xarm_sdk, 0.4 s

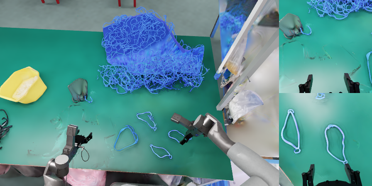R 432 -255 115, 4 17 -99, 85 -53 -6, 70. L 408 333 152, 80 -13 -59, -16 -99 0, 70. Camera 62 -5 1261, 50 3 -87, 6 -100 1
right.set_servo_cartesian([432.0, -255.2, 115.1, -176.6, -9.2, 57.5])
right.set_gripper_position(845)
left.set_servo_cartesian([407.7, 333.4, 152.0, 179.6, -54.2, -9.1])
left.set_gripper_position(850)

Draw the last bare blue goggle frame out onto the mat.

finish()
